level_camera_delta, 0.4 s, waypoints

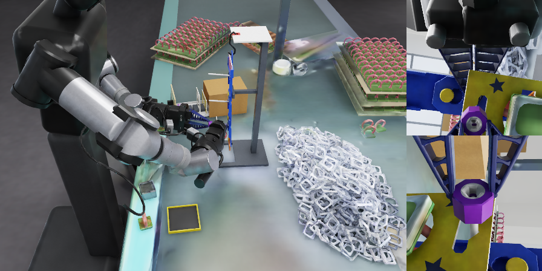R 76 809 1053, 30 19 93, 9 -98 18, 5. L 7 804 1059, 96 4 -29, -10 98 -17, 19. Camera 962, -1 63 78, 100 1 0

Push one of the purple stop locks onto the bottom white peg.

R500500500499500500495 L509501500500501500488
